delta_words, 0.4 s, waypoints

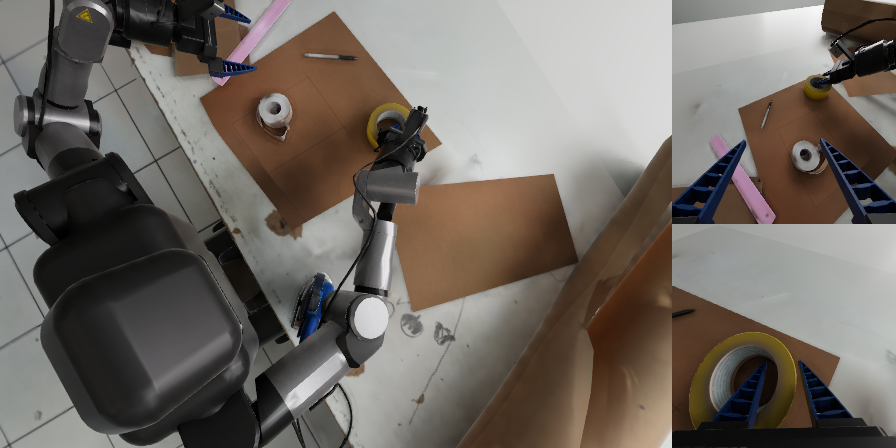R 189 893 303, 30 68 67, 91 1 -41, 46. L -184 710 429, 81 57 11, 14 -1 -99, 101. Camera 933, 0 100 7, 100 0 0

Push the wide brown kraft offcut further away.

R left 6 up 40 near 17 tipaway 0 open 1
